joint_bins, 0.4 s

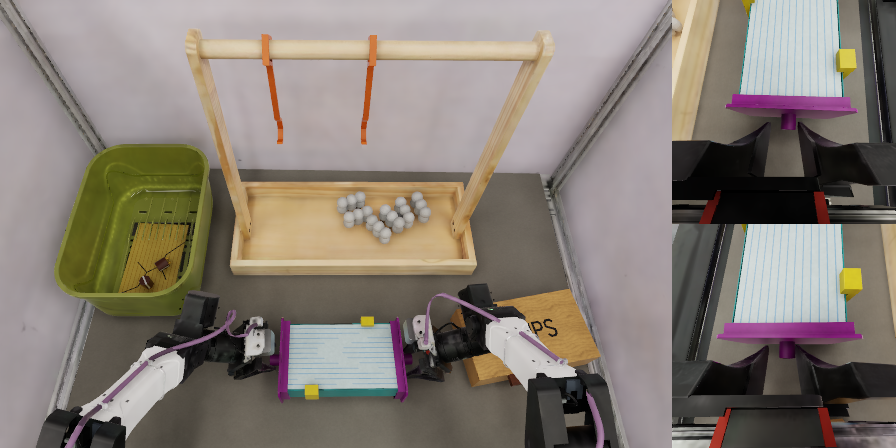R joints 5 97 52 -47 -58 -88, 251 -155 64, -10 85 -51, 99 7 -7, 43. L joints -13 86 41 -17 55 60, 261 124 75, 7 -86 -51, -100 -7 -2, 44. Camera 4 -2 1050, 50 0 -86, 1 -100 1

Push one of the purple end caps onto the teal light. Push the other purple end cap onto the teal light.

127 128 130 124 127 126 129 129 128 129 125 129 130 127
